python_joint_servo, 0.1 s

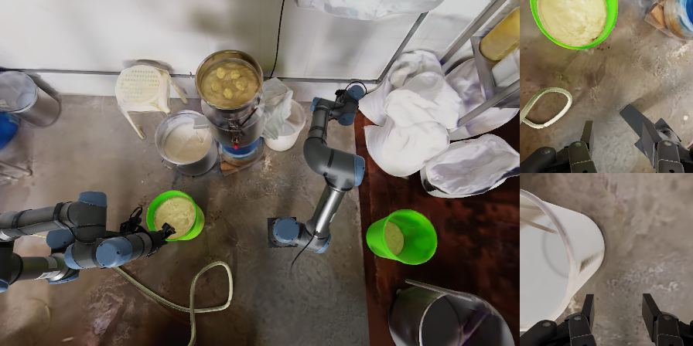R joints -109 -129 -78 -62 105 2, 659 -817 343, 9 24 -97, -35 -90 -25, 44. L joints 185 -96 -70 -94 100 -134, -34 -52 726, 19 -17 -97, 73 -63 25, 46. Camera -100 -391 1772, 28 -1 -96, -3 -100 1
right.servo_j([-1.896, -2.254, -1.363, -1.088, 1.830, 0.032])
right.gripper.move(0.044)
left.servo_j([3.236, -1.673, -1.225, -1.632, 1.746, -2.332])
left.gripper.move(0.046)

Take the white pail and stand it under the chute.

finish()
